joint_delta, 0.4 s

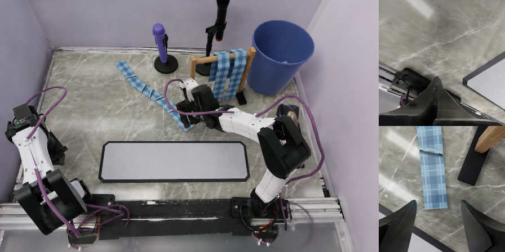R joints 37 97 56 -3 0 2, 342 -49 74, 59 43 -69, 59 -81 -1, 66. L joints 34 61 44 -64 -2 -10, 124 390 92, 12 11 -99, 70 -72 0, 0. Camera -217 -6 980, 49 -4 -87, 1 -100 6

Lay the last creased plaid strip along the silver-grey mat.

R511535471548490486501
